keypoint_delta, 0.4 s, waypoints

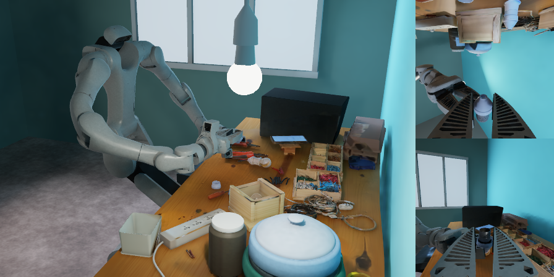R 111 584 1667, 57 1 82, 82 0 -57, 38. L 124 620 1676, 25 -25 -93, 97 0 26, 41. Camera 828, 0 34 94, 100 0 0

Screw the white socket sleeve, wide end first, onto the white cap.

R457512474502536498510536486 L499502500488500496516500504
